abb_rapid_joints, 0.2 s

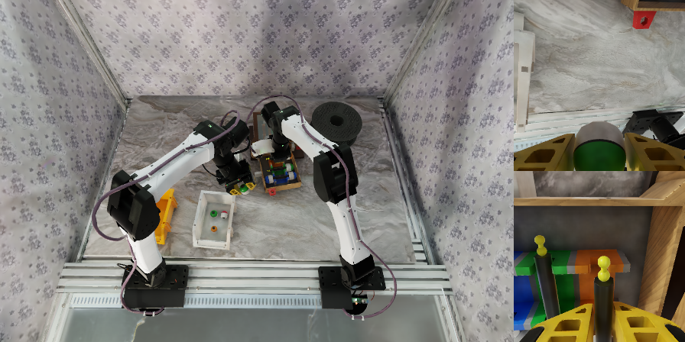R joints 27 135 117 -68 -1 -75, 420 -83 61, 6 4 -100, 97 21 7, 10. L joints -40 105 94 -75 26 -53, 234 28 172, -22 -37 -90, 28 -91 31, 29. Camera -138 -15 952, 49 1 -87, 1 -100 0
T_ROB_R: MoveAbsJ [27.4,134.6,117.2,-68.2,-1.0,-75.5], vmax, fine, tool0;
T_ROB_R: g_MoveTo 9.9;
T_ROB_L: MoveAbsJ [-39.7,104.8,93.5,-74.7,26.1,-52.7], vmax, fine, tool0;
T_ROB_L: g_MoveTo 28.9;

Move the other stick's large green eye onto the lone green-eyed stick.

T_ROB_R: MoveAbsJ [27.4,134.4,113.7,-63.3,-1.1,-75.4], vmax, fine, tool0;
T_ROB_R: g_MoveTo 0.0;
T_ROB_L: MoveAbsJ [-37.1,101.5,88.5,-69.1,23.0,-52.7], vmax, fine, tool0;
T_ROB_L: g_MoveTo 18.6;
